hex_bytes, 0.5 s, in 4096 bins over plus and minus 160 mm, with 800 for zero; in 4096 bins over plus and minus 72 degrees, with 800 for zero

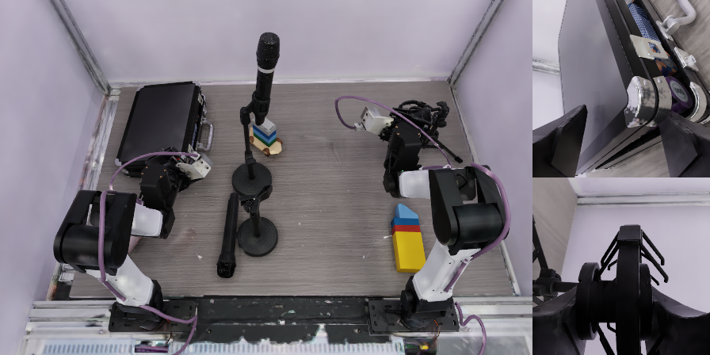R 380 797 629, 34 13 93, 16 -98 8, 42. L -283 879 558, 9 29 95, 56 78 -29, 67. Camera 964, -2 87 49, 100 3 0

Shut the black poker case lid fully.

800800800800800800FFF7C78446B57F78007FD3B9
